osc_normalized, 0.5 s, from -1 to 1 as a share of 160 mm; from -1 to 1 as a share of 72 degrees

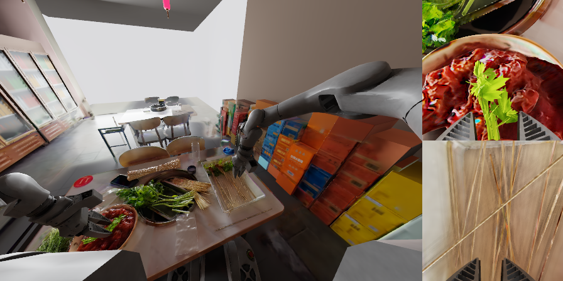R 399 -154 93, 12 5 -99, -32 95 1, 22. L 134 465 78, 16 -22 -96, -80 -60 1, 44. Base. Camera -120 26 664, 86 -3 -51, -3 -100 0

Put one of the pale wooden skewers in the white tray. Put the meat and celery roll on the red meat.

[-0.190, -0.001, 0.268, 0.013, 0.034, -0.261, 0.60, 0.005, -0.012, 0.331, -0.005, -0.002, -0.003, 0.26, 0.000, 0.000, 0.000]
